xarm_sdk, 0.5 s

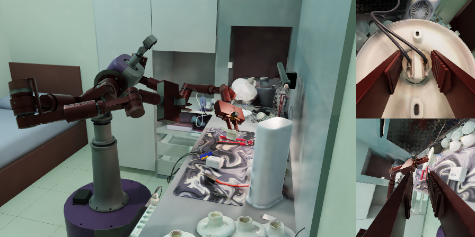R 534 -394 343, 65 66 -37, 8 -55 -83, 17. L 750 -193 166, 17 -85 -50, -82 -40 41, 34. Base. Camera 619 -1658 754, -9 93 -34, 99 10 0
right.set_servo_cartesian([534.2, -393.8, 343.0, -114.2, -24.0, -34.2])
right.set_gripper_position(154)
left.set_servo_cartesian([750.0, -193.2, 166.5, 140.3, -49.6, -31.4])
left.set_gripper_position(312)
base.move(0.0, 0.0, 0.0)

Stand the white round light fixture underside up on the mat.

right.set_servo_cartesian([533.8, -394.4, 343.0, -114.2, -24.1, -34.2])
right.set_gripper_position(149)
left.set_servo_cartesian([760.9, -117.7, 113.3, 166.5, -47.2, -66.8])
left.set_gripper_position(0)
base.move(0.0, 0.0, -0.2)
